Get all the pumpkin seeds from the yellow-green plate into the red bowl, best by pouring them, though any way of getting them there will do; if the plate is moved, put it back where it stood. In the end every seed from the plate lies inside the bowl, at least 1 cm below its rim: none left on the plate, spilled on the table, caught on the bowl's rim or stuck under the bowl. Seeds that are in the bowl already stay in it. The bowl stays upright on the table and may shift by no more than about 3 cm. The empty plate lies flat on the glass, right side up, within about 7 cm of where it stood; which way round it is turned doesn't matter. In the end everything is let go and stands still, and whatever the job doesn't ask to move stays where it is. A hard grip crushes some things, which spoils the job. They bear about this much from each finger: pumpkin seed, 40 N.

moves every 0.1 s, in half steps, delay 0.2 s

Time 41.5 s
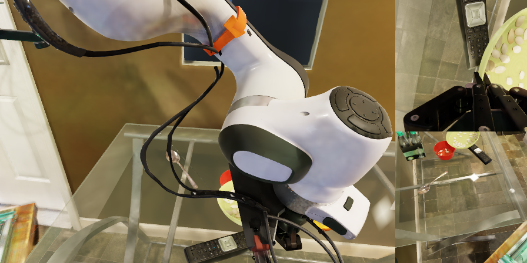C531 R541612341495594534489466593004e443486321

hold
hold
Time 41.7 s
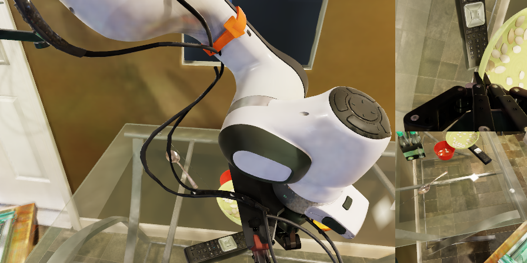C531 R541612341495594534489466593004e443486321

hold
R502494502496500499496
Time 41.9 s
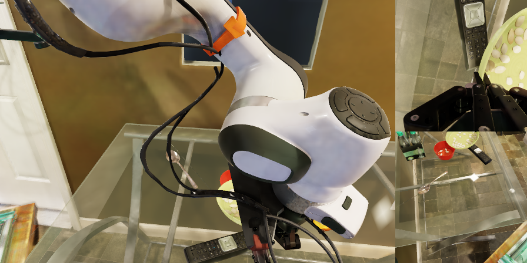C531 R541612341495594534489466593004e443486321

R501488504493500497496
R498478511483500496496
R494466520476500495496
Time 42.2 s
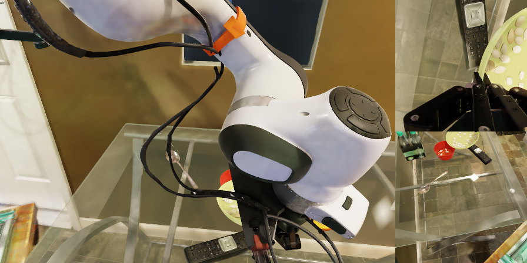C531 R541612341495594533489467594004e443486321

R493456524470500494496
R493448524468500493496
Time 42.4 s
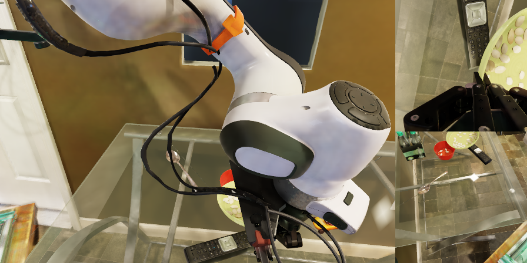C531 R541611341494595529488470595004e443486321

R495446522465498491496
R496446517465498491496
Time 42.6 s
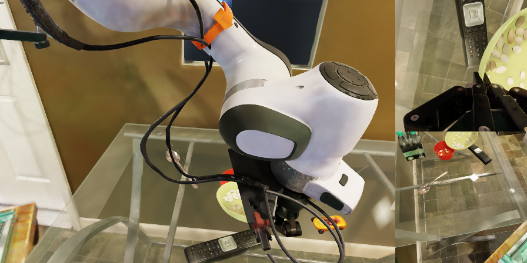C531 R541609343495597522488478597004e441485324

R498448519465496491496
R498450519468496493496
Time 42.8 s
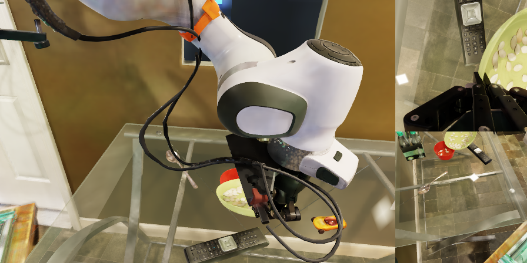C531 R541606345496599515487485598004e439484326

R499448525464494494496
R501446531460492494496
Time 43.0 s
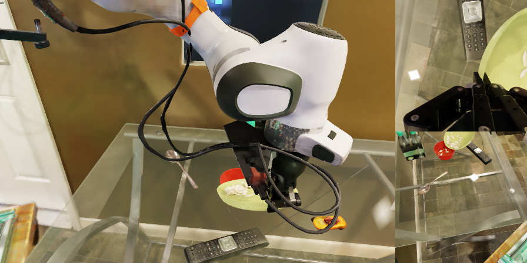C531 R542602347498600503485497599004e437483329

R501444541455488491496
R504446548453486490496
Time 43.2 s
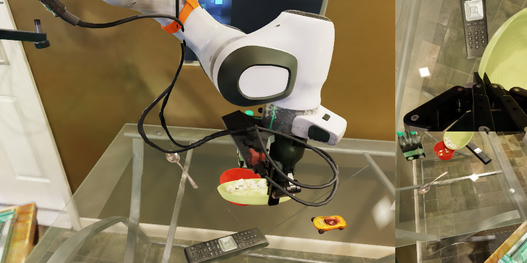C531 R542599349500600494483506598004e435482331

R505454552451486490496
R507460552453486490496
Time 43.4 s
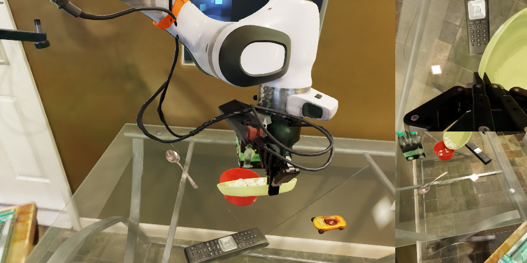C531 R542595352503598483480518596004e434482335

R508470545457488491496
R509476539463490490496
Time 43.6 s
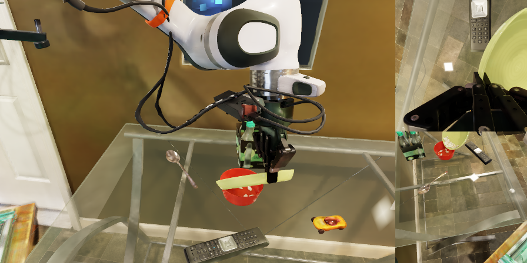C531 R542591356506596471477529593004e432483338

R507480531467492491496
R504482528470492492496
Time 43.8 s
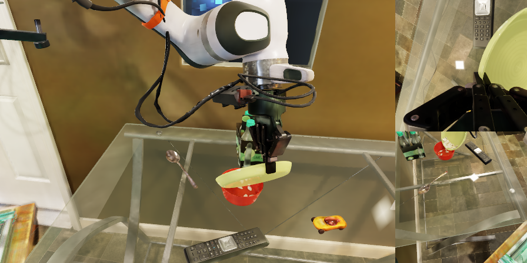C531 R542589360509592462475539588004e431485343

R502482528470494492496
R501480531472494492496
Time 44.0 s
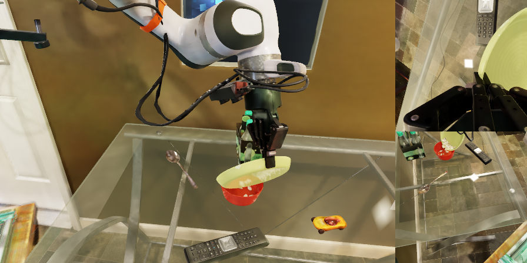C531 R542588363512588455474547585004e431487346

R497482533472494492496
R496482536472494492496
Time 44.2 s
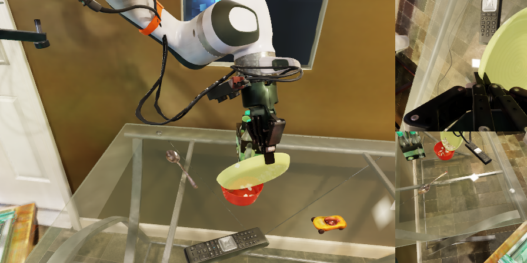C531 R542587365515585449474553581004e430489349

R494482536472494492496
R494484536472494492496
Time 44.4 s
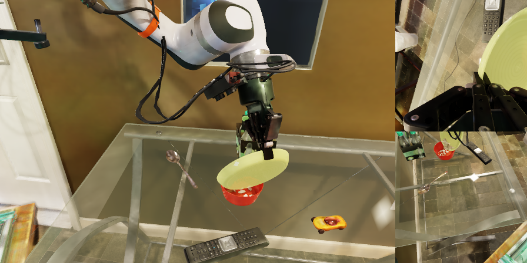C531 R542586367517581444474558577004e430490351

R492484539469496490496
R491484541467496491496
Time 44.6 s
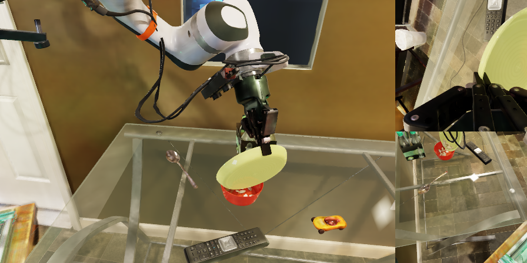C531 R541585370519577439475564573004e429492354

R488484548465498489496
R487484554463498488496
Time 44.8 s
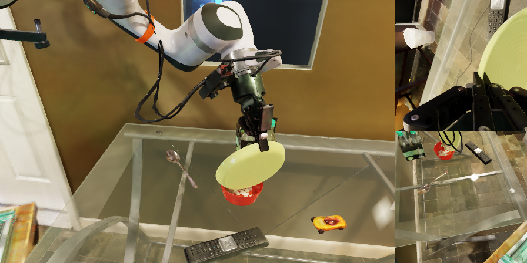C531 R541584372521572434476569568004e429495357

R490486547467498489496
R493488541471498490496
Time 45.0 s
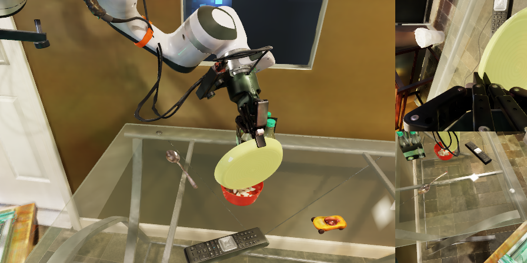C531 R539583375523567429477575563004e428498361

R499490525480498494496
R503490512489498496496
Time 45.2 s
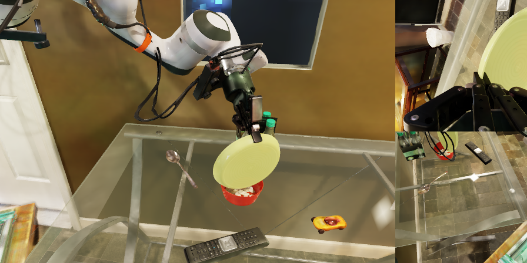C531 R538583379525560424479580557004e428503364

R503488505494498499496
R500488502
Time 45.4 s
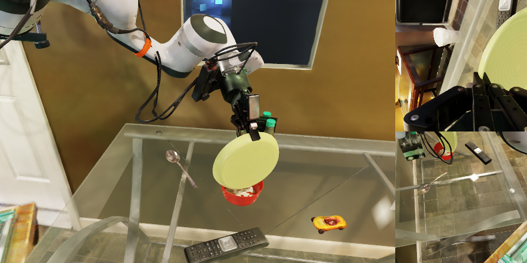C531 R538583381526557422481582553004e428506367

R497488503
R495492505
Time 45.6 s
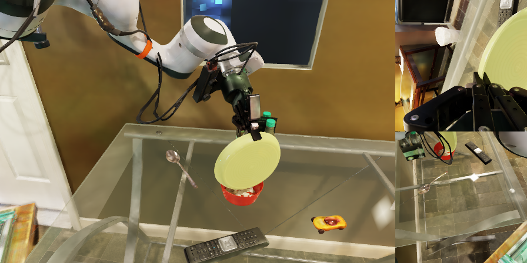C531 R539583381527556421481583553004e428507367

R493494506
R495496505
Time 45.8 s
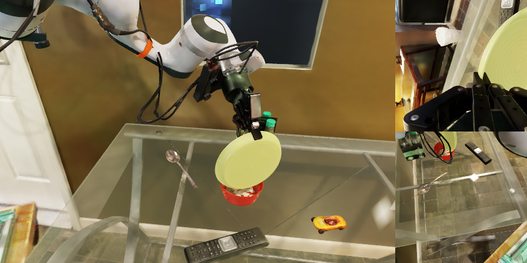C531 R539582380527556421482583553004e428507367

R497500503
hold
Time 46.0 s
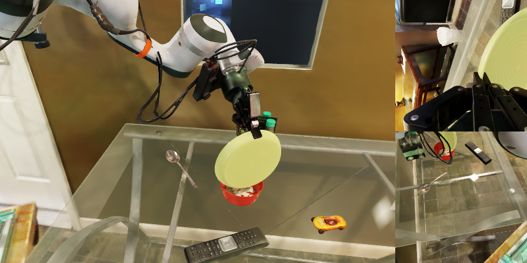C531 R538581381527555421482584552004e428507367

hold
hold
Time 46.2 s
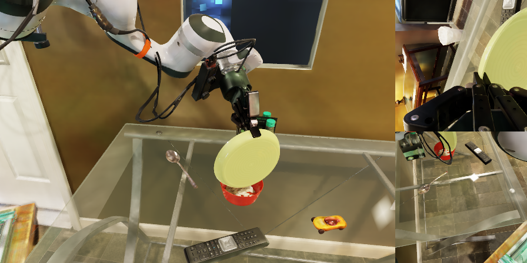C531 R538581381527554421481584551004e427507368

hold
hold
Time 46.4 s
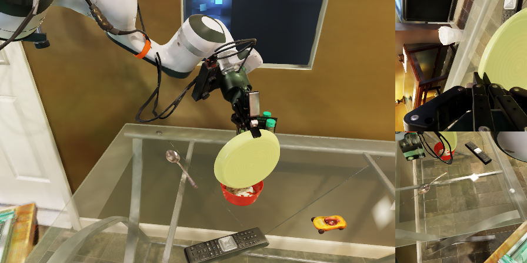C531 R538581381527554420481584550004e427507368

R498502502
R499498494509500502496
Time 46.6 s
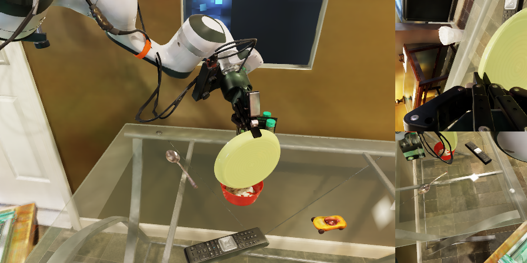C531 R538581381527554420480584550004e427507368

R501494485513500505496
R497486466529496510496
R489478451545490517496
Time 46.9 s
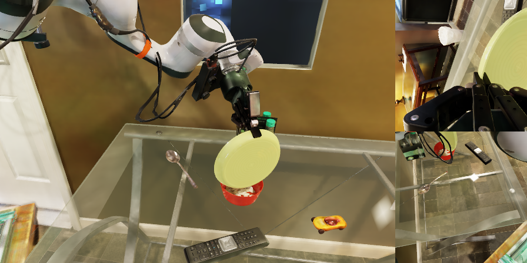C531 R538581381527554420480584551004e427507368

R461480443559480524496
R430484444568472530496
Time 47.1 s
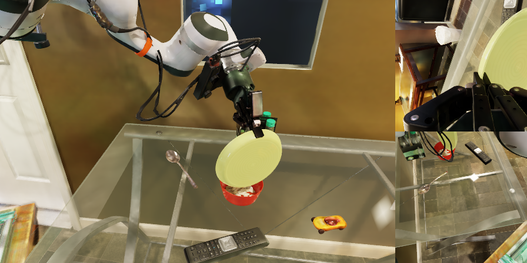C531 R539581380527556422480583552004e427506367

R393504462571462536496
R363522483572456539496
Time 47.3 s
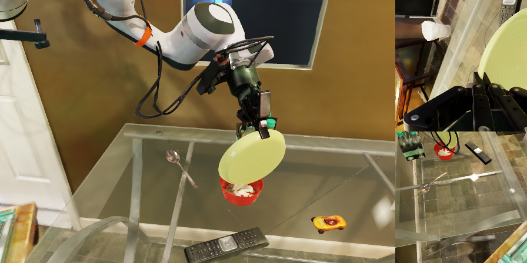C531 R542578375527568432473574562004e426496360

R341544510569452542496
R330556527567450543496
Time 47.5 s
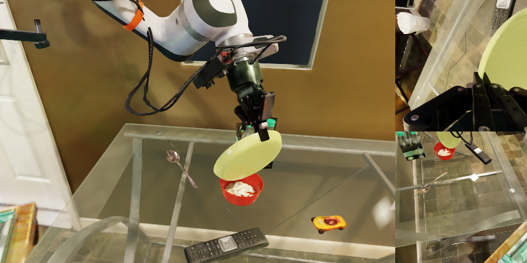C531 R540577372527577442465564568004e424487353

R324570545563452544496
R321578554561454544496
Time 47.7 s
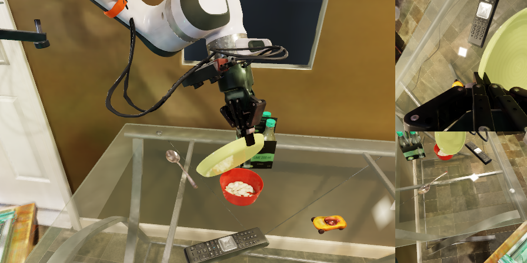C531 R530581372522590462448544573004e419477340

R320588558555460545496
R325594559553466544496
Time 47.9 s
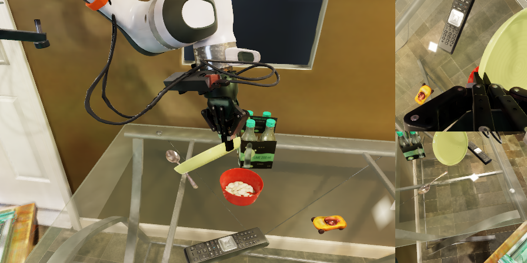C531 R521585374516595474438530572004e416473334

R329600552548476543496
R336606544544484542496
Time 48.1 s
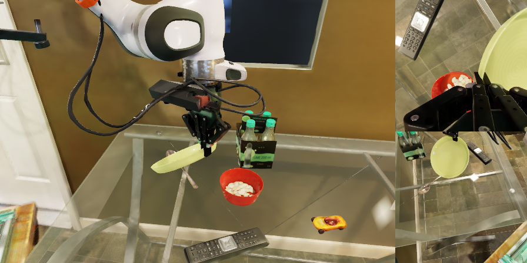C531 R509592379505599489428511568004e415471330

R348614535542492540496
R359624531540498540496
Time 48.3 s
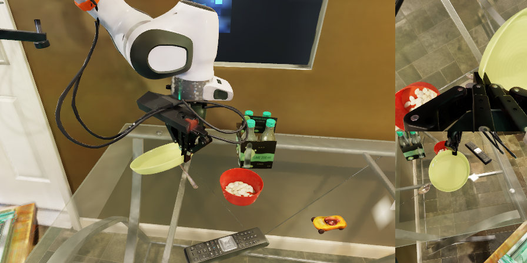C531 R493602385488599505422488562004e415471330

R382624524532500534496
R402622519527500529496
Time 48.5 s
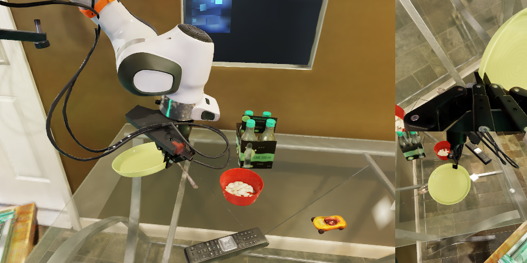C531 R481610388476596516424471558004e416472332

R427600514516500517496
R443580510508500508496
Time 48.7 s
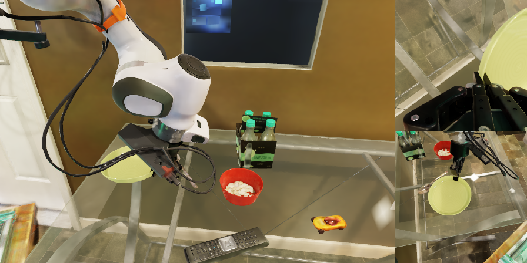C531 R472619390466591524427458554004e420475335

R465552508
R479532507
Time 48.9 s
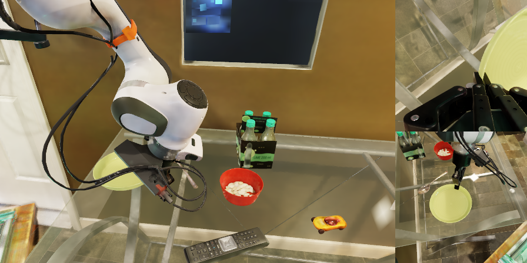C531 R467627391461588528429452552004e424478338

R490514502
R496506501
